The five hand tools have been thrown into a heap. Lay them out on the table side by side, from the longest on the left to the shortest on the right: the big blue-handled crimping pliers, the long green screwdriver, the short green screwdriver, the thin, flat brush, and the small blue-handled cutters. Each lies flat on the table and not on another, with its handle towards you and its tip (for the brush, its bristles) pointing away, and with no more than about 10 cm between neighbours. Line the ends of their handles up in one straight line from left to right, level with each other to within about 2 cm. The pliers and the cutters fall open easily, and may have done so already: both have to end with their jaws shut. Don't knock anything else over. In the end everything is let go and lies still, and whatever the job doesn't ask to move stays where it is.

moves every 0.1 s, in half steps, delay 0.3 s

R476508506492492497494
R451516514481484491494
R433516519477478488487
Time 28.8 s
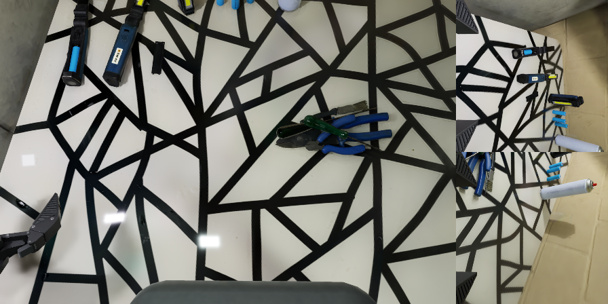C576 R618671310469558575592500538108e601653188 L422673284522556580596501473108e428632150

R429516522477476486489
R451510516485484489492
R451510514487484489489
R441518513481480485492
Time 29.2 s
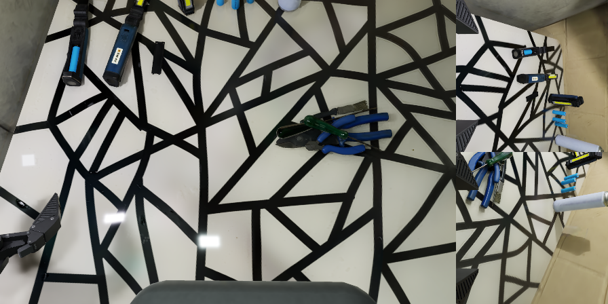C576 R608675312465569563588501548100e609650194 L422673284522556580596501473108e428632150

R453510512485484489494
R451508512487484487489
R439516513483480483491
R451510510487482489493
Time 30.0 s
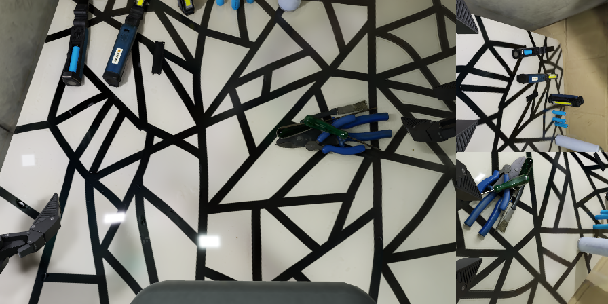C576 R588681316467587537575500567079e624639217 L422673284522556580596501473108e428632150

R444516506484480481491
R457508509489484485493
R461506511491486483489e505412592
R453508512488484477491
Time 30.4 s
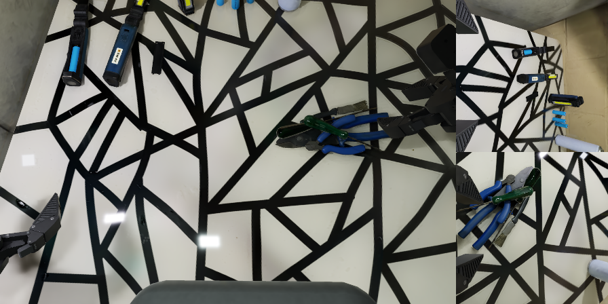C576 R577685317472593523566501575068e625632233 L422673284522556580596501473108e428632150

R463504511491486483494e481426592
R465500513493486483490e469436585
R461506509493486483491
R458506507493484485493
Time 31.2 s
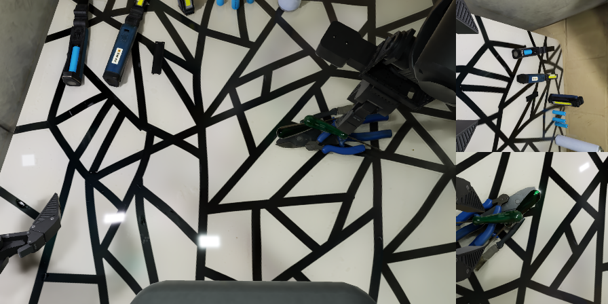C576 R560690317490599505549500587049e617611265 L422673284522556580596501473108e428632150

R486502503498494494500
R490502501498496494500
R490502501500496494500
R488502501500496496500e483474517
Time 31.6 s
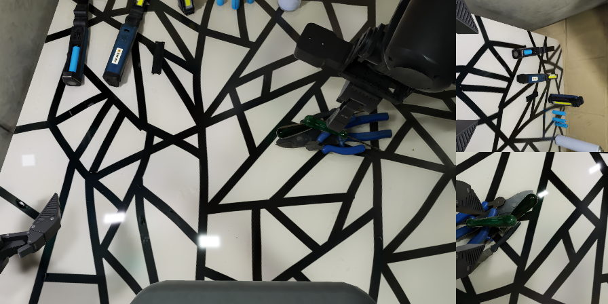C576 R556691318496600502545500589043e611607271 L422673284522556580596501473108e428632150

R488502501498496496500e483472517
R496498506
R496498502
hold
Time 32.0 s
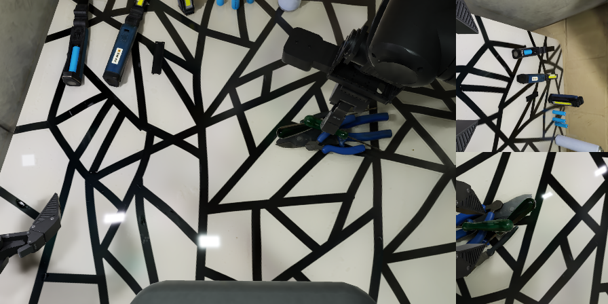C576 R554692317499600500542500591043e608604274 L422673284522556580596501473108e428632150

hold
hold
R490520501
R484540497502498502500
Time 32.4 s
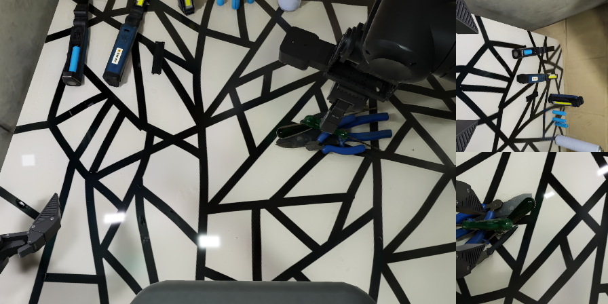C576 R553692317500600500542500591043e607603275 L422673284522556580596501473108e428632150

R481562491500496504500
R485568489e494510502
R491548489498498502500e494496504
R502528498
R502520504
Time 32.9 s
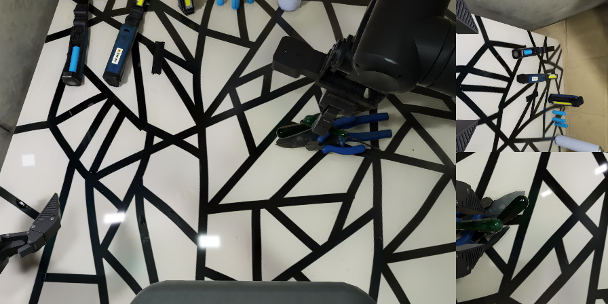C576 R550700317498600502541499591043e606606275 L422673284522556580596501473108e428632150

R502516500500500498489
R500512496498498500489
R500506498500500500460e496488504
R502502500500500500465e498486504
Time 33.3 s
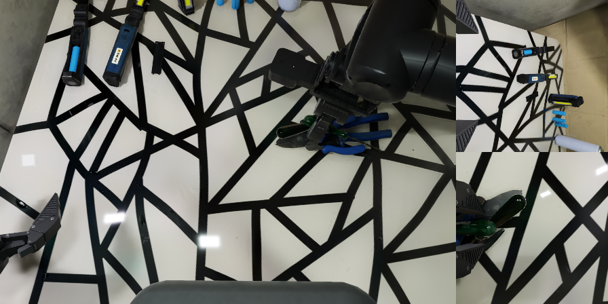C576 R549706317498600502540500592042e605606276 L422673284522556580596501473108e428632150

R504498506500500498477
R500498504500500500478
R500498500500500500478
R500500498500500500478
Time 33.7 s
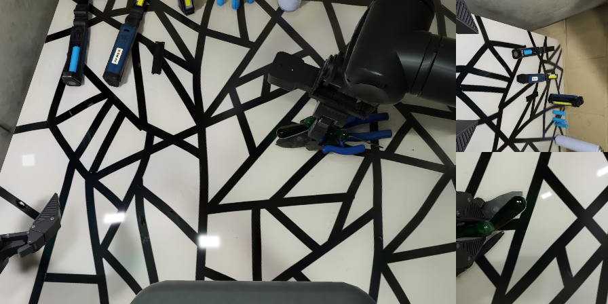C576 R549708316498600501540500592023e605605276 L422673284522556580596501473108e428632150

R500480500
R500462500
R500450504
R500450504
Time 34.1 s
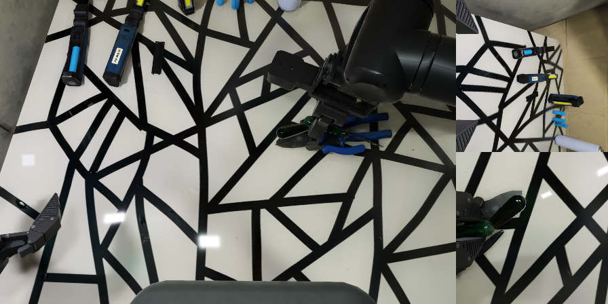C576 R549707316498600501539500592023e605604277 L422673284522556580596501473108e428632150

R500468506
R500488506e500480502
Re500486502
hold
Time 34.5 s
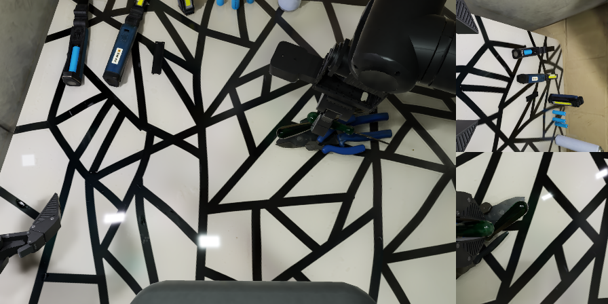C576 R549699316498600501540500592023e606601277 L422673284522556580596501473108e428632150

hold
hold
R491500485500484500490
R484500469500468500490
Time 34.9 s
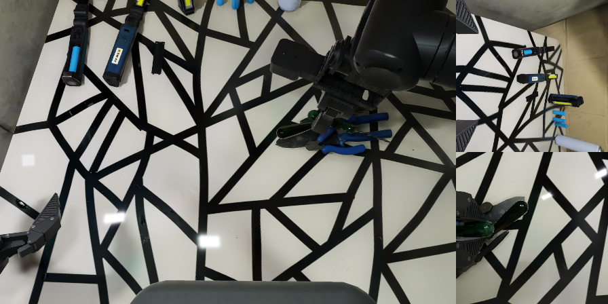C576 R549698316498600501539500592023e606599277 L422673284522556580596501473108e428632150

R480498455500462500490
R482498455500460500490
R482500453500460500490
R482500455500460500490
R482500455500460500490
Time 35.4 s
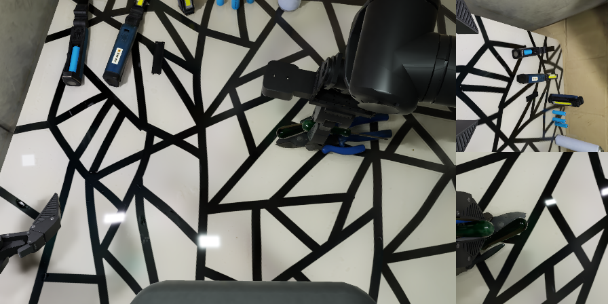C576 R546698311497600501519500598023e607596276 L422673284522556580596501473108e428632150

R484500455500460500490
R484500453498462498490
R484500453498462498490
R480500455500460500490
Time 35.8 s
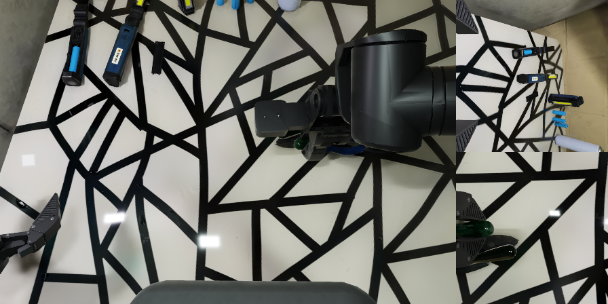C576 R542698303497600501490499600023e607592276 L422673284522556580596501473108e428632150

R484502453500460500490
R484502453498460498490
R484502453498460498490
R482504455500460500490e490490505
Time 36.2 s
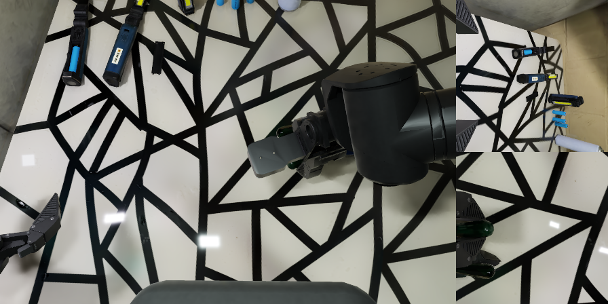C576 R538698294497600500463499593023e606587276 L422673284522556580596501473108e428632150

R484506453500460498490e490494505
R484508449498460498490
R482508449498460500490
R484510453498460500490
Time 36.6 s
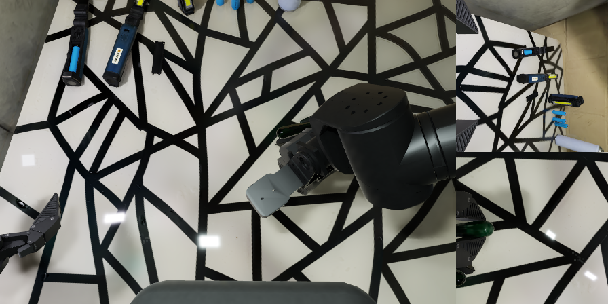C576 R534698286497600500438499579023e604584278 L422673284522556580596501473108e428632150

R486510453498460498490
R486512455498462498490
R484514455500460498490
R486514455500460498490
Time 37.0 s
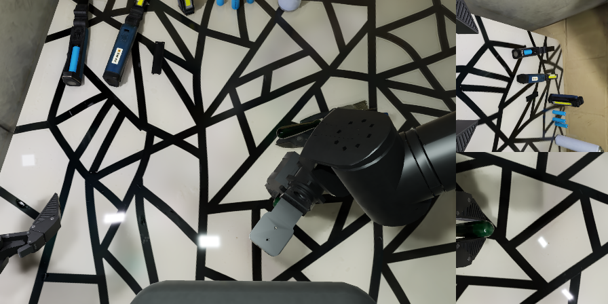C576 R530700277497600498418499558023e600582280 L422673284522556580596501473108e428632150

R486514451498460498490e465502515
R486516453498460498490e463508515
R486520451498460498490
R489538459498468498490
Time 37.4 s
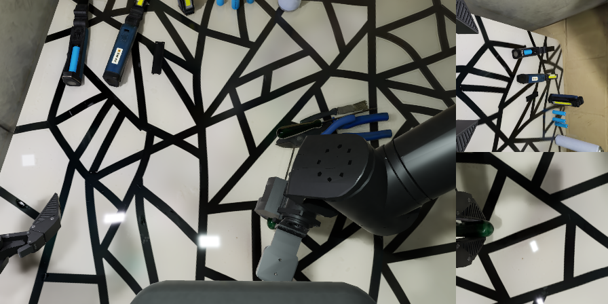C576 R525702269498600498405499532023e592581283 L422673284522556580596501473108e428632150

R493554468498474498490
R500546480498486498490
R503530490e498534504
R502514496500500498518e508524499
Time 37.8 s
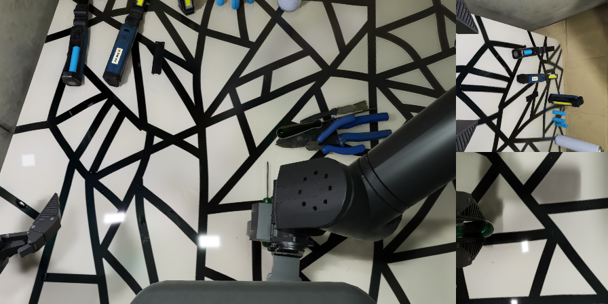C576 R522708262499600498400499507023e584583286 L422673284522556580596501473108e428632150

R504506496498502498518
R502500498500500500515
R502500498500500500507
R504500498
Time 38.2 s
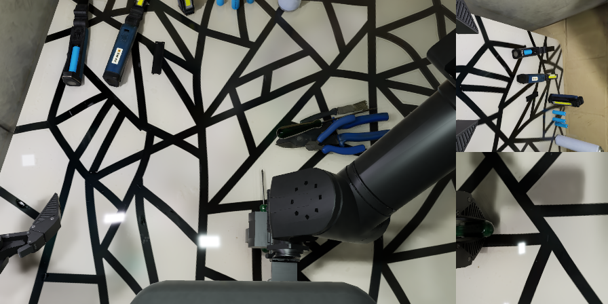C576 R522713260500600497400500503028e581588287 L422673284522556580596501473108e428632150

R504502498
R504502498
hold
R500476498
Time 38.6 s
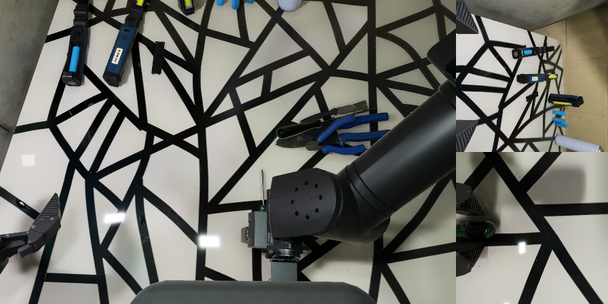C576 R522713260500600497400500503039e581588287 L422673284522556580596501473108e428632150

R500452498
R496438504
R496438506
R496462504
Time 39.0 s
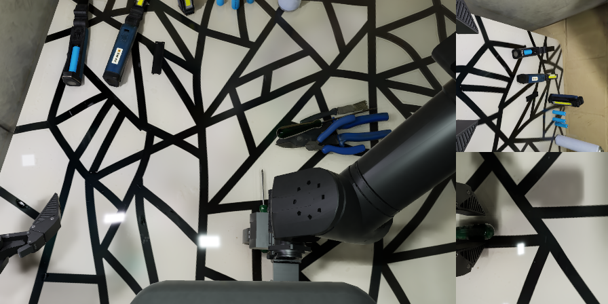C576 R522710259500600497400500504039e583586287 L422673284522556580596501473108e428632150

R498486504e512498495
Re508506499
hold
hold
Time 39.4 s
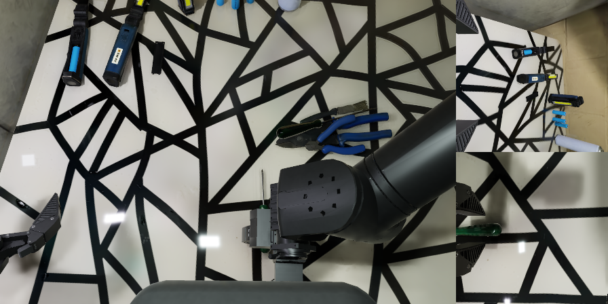C576 R522701260500600497400500503039e586580285 L422673284522556580596501473108e428632150

hold
R516500519500510502508
R533502538500518504508
R546502555502524504518
R551502562504526504514
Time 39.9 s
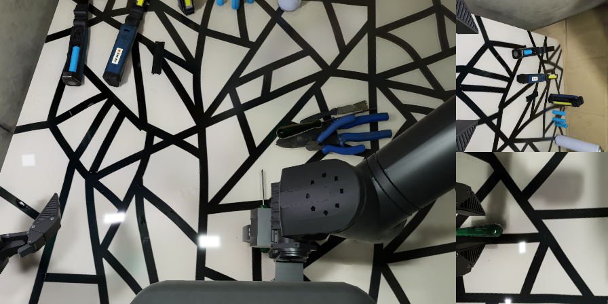C576 R523701260499600497400500504040e588580284 L422673284522556580596501473108e428632150

R551502562504526504510
R551502562504526504516
R551502562504526504514
R551502562504524504510e559508459
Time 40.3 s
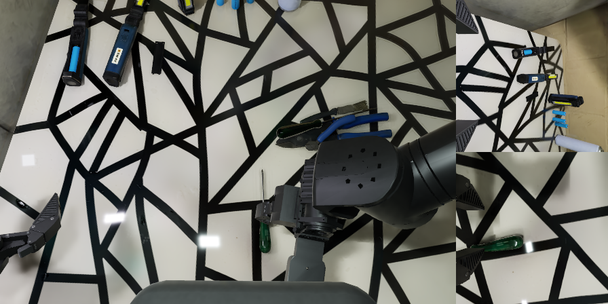C576 R531702269496600498402496520056e600579279 L422673284522556580596501473108e428632150

R551500562504526502517e557512457
R553502560504528502514
R551502558504526504510
R553502560504524504516
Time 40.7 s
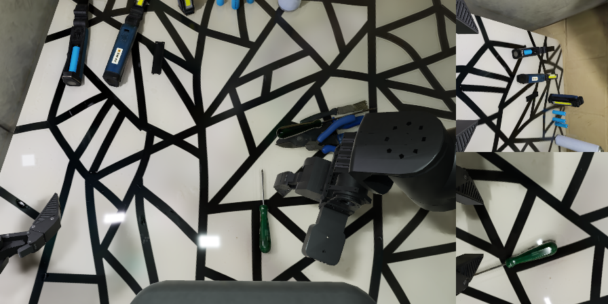C576 R541702280493600501407493536071e611579271 L422673284522556580596501473108e428632150

R553500562504526504513
R551500560504526504510
R546500553506530504509
R544502549508536503506
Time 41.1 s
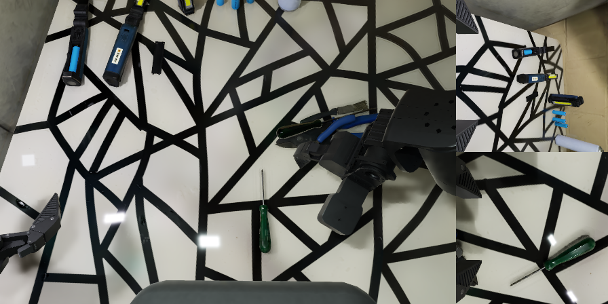C576 R551702291491600505415490551088e620581264 L422673284522556580596501473108e428632150

R526500528504522502500
R520500521504522502500e515520483
R522500524506532502500e517524481
R522504522506538502500
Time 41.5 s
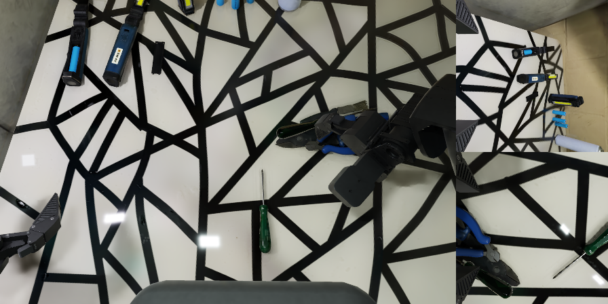C576 R559703301490599510427486567098e624583259 L422673284522556580596501473108e428632150

R516502519506534504500
R509500509502520502500
R511500507502518502500
R511500513506522502500
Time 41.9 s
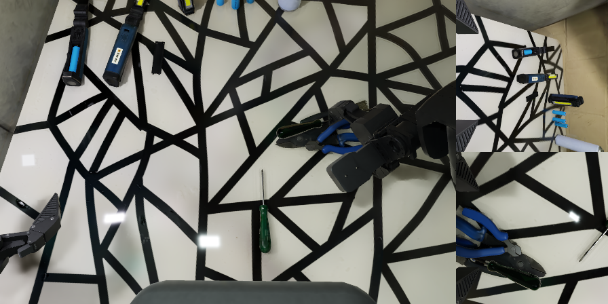C576 R563703306492598517444482581099e627586256 L422673284522556580596501473108e428632150

R511502509504522500500
R504502504502512500500
R502500506502512500500
R507500508504516500500
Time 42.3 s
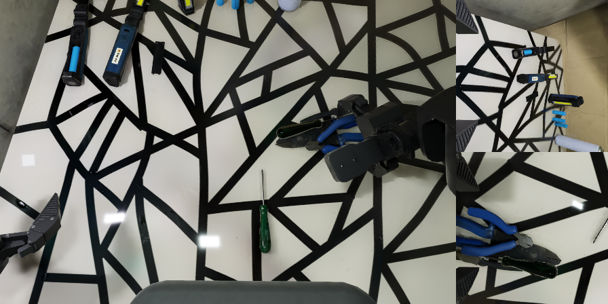C576 R565703308494598520457479588099e627588255 L422673284522556580596501473108e428632150

R507500509504518500500e500518500
R507502508502516500500
R502502504502510502500
hold
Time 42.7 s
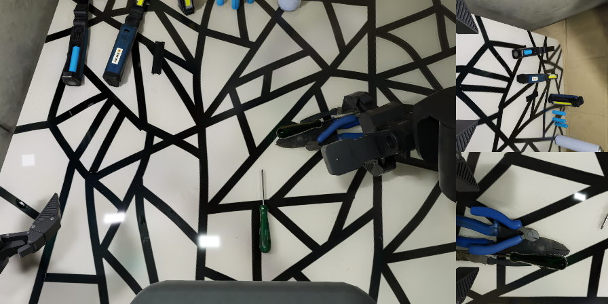C576 R567703310497597523467477592099e627589256 L422673284522556580596501473108e428632150

hold
hold
hold
hold
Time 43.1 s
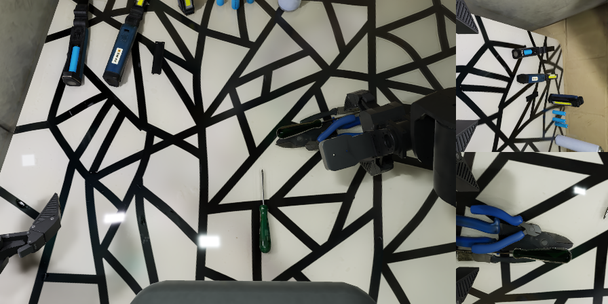C576 R567703310497597525472476593099e627592256 L422673284522556580596501473108e428632150

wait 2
R508516505502500498500
R515532513
R517548517504500498500
R516554519
R509546507
R504530506
R498514504500500498493
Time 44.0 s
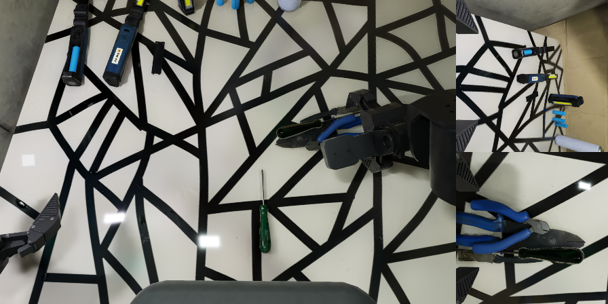C576 R570709314498596527473473592099e626594257 L422673284522556580596501473108e428632150

R498508504500500498493
R498502504502500500460
R500502502500500500460e502506496
R500500500500500500460
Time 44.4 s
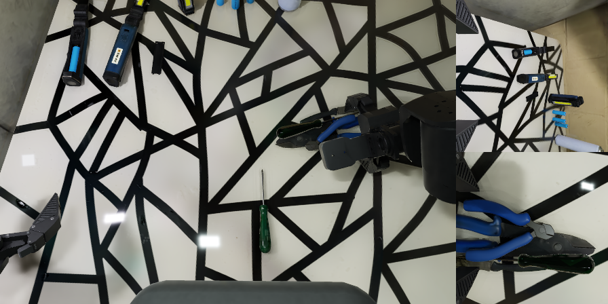C576 R570714314499596527473474593097e624596260 L422673284522556580596501473108e428632150

R500500500
R500500500
hold
R498498502500500500514
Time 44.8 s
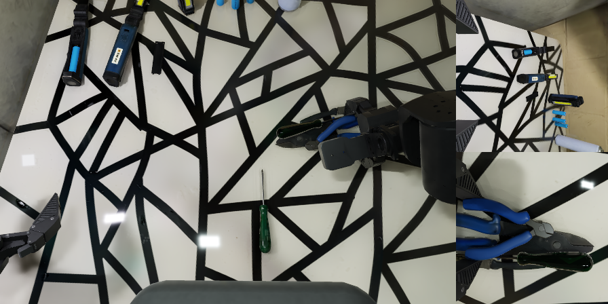C576 R570714315499596528473473592082e624596260 L422673284522556580596501473108e428632150

hold
R498498504500500500496
R500500502500500500492
R500500502500500500491
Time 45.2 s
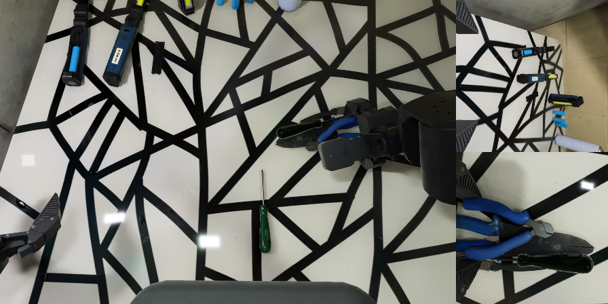C576 R570714314499596527473473593085e624596260 L422673284522556580596501473108e428632150

hold
hold
hold
R500476500500500500460
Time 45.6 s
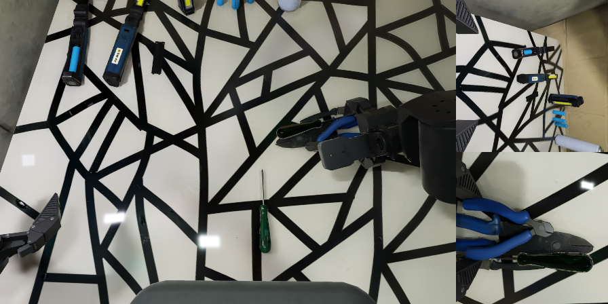C576 R570714314499596527473473593082e624596260 L422673284522556580596501473108e428632150

R500452500500500500460
R500438504502500502460
R502438504502500500460
R502462502502500500460
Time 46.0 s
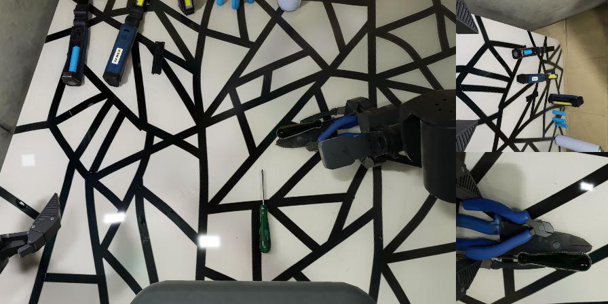C576 R570711314499596527473474593082e625595259 L422673284522556580596501473108e428632150

R498486502e507502489
hold
R500502496
hold
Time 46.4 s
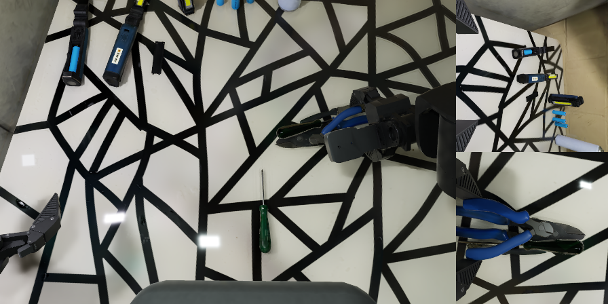C576 R570702315499596528473473592082e627591256 L422673284522556580596501473108e428632150

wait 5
R495500482498516500490
R491500465496532500490
R478500456494534502490
R478500456494534502490
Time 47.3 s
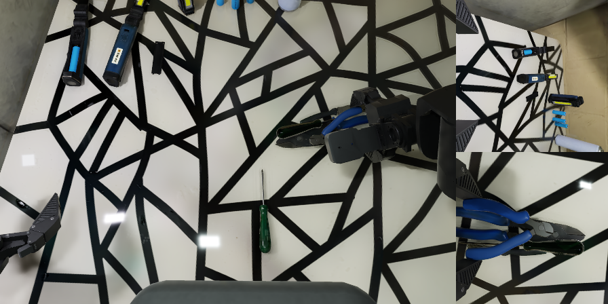C576 R571702314500596527476473593082e627593256 L422673284522556580596501473108e428632150

R479500458494536502490
R478500456494536502490
R479500460494536504490
R481502459494538504490
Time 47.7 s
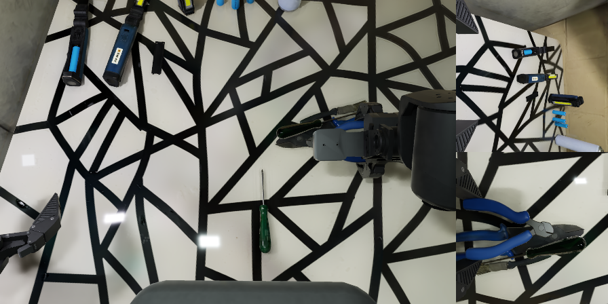C576 R569702305506597523501477597082e625599259 L422673284522556580596501473108e428632150

R481504459494538504490
R480504455492540507490
R484504453492544507490
R489504457494544504490e508478499
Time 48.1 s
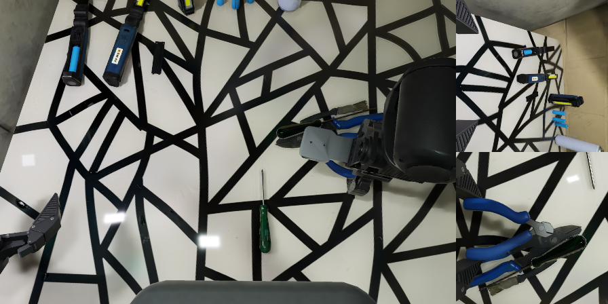C576 R567702297510598518526480594082e621610260 L422673284522556580596501473108e428632150

R495504456496540502490e514478495
R497500460496538502490
R493502456496538504490
R491504457496538504490
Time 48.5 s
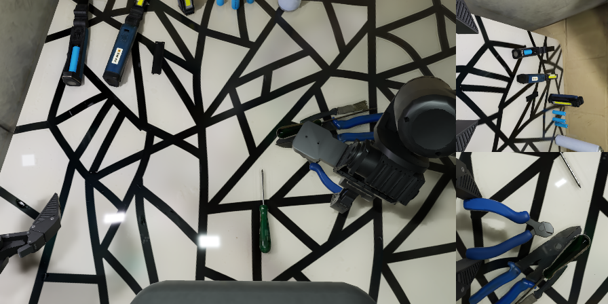C576 R563702287510599511554486583082e621612260 L422673284522556580596501473108e428632150

R490506449494538504490
R490506451496538504490
R490508449496538506490
R490508447496538506490
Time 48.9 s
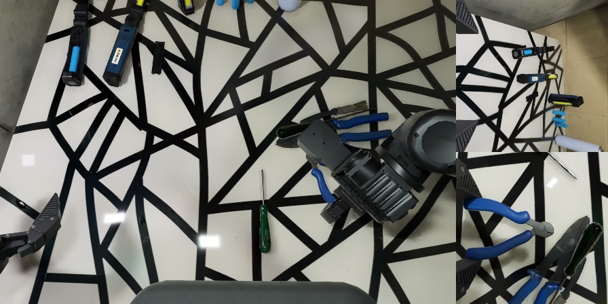C576 R561702279509599506575489565082e624612255 L422673284522556580596501473108e428632150

R490508449496538506490
R488508449496538506490
R490508449498538504490
R490508447498538504490
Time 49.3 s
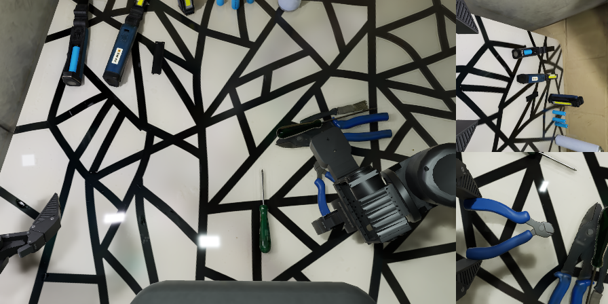C576 R558703270506600502591493542082e628613249 L422673284522556580596501473108e428632150

R490516447496538506490
R490526447498538506490
R493546460498526504490
R496562470496510502490
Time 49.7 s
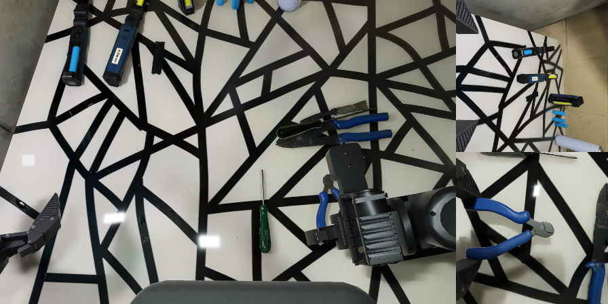C576 R556705261502600501599497515082e631614242 L422673284522556580596501473108e428632150

R501552490
R501532492
R500514498498502500516
R498506498498502500516
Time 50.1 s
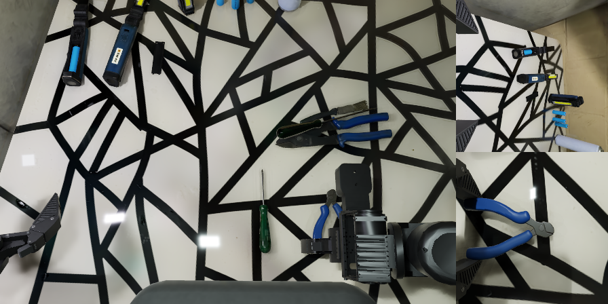C576 R555714255500600501600500500082e631617238 L422673284522556580596501473108e428632150

R498502500500500500514
R500502502500500500507
hold
hold
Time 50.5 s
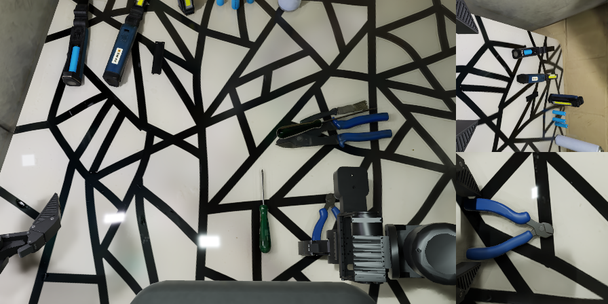C576 R555716255500600500600500499092e631619239 L422673284522556580596501473108e428632150

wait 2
R498476500
R498452500
R498438504
R500438504
